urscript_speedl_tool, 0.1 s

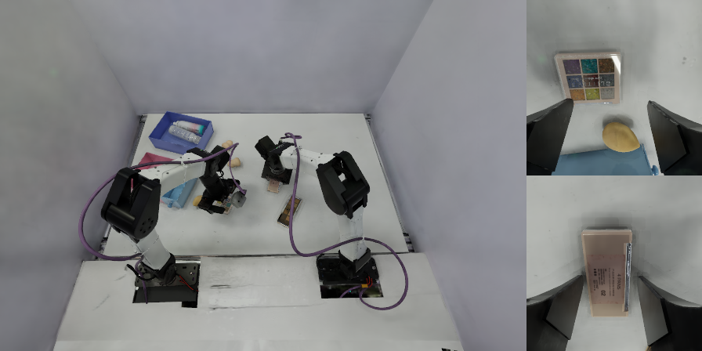R 70 838 489, 11 91 39, 96 0 -27, 61. L -158 808 367, 25 95 -19, -38 -8 -92, 83. Camera 855, 1 86 52, 100 -2 0

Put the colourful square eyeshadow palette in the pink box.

speedl(in_tool([0.000, 0.000, 0.000, 0.00, 0.00, 0.00]), a=5) # right
rq_move(74) # right
speedl(in_tool([0.000, 0.000, 0.000, 0.00, 0.00, 0.00]), a=5) # left
rq_move(11) # left
